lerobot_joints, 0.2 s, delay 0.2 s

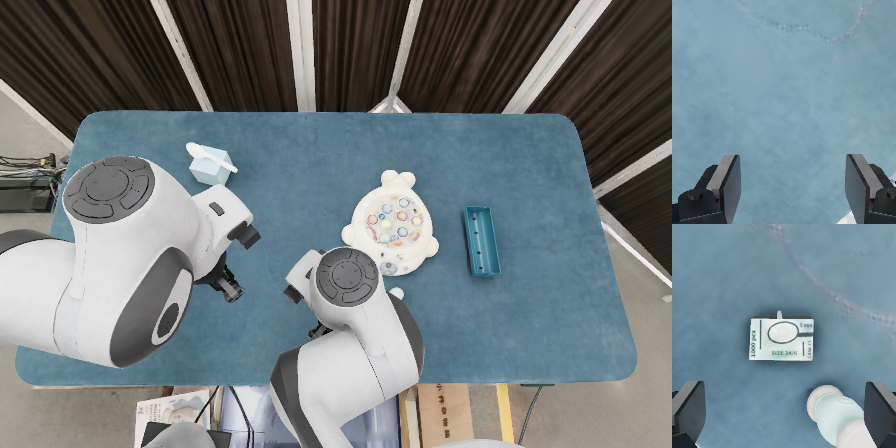R joints 23 -12 15 -158 6 147 -70, 306 -20 135, -1 0 -100, 85 -53 -1, 74. L joints 0 -37 -12 -159 -8 122 -13, 329 180 255, 0 0 -100, -61 -79 0, 49. Camera 219 -11 852, 35 2 -93, 12 -99 2
{"right_j1.pos": 23.1, "right_j2.pos": -11.8, "right_j3.pos": 15.0, "right_j4.pos": -158.5, "right_j5.pos": 5.7, "right_j6.pos": 146.7, "right_j7.pos": -69.9, "right_grip.pos": 87, "left_j1.pos": -0.3, "left_j2.pos": -36.9, "left_j3.pos": -11.6, "left_j4.pos": -158.5, "left_j5.pos": -8.2, "left_j6.pos": 122.0, "left_j7.pos": -12.9, "left_grip.pos": 58}

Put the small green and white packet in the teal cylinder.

{"right_j1.pos": 23.0, "right_j2.pos": -9.1, "right_j3.pos": 15.1, "right_j4.pos": -159.1, "right_j5.pos": 4.6, "right_j6.pos": 150.2, "right_j7.pos": -69.1, "right_grip.pos": 88, "left_j1.pos": -0.3, "left_j2.pos": -36.9, "left_j3.pos": -11.6, "left_j4.pos": -158.5, "left_j5.pos": -8.2, "left_j6.pos": 122.0, "left_j7.pos": -12.9, "left_grip.pos": 58}
